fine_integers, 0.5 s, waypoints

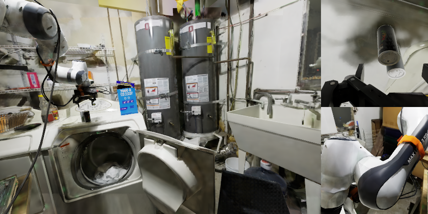R 443 641 135, 8 43 -90, -99 15 -1, 83. Camera 204 -483 254, 66 73 -17, 73 -68 -8
44327,64145,13500,-18010,20902,4017,8287

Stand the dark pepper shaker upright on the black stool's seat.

44835,66656,12525,-19067,20451,4253,8286
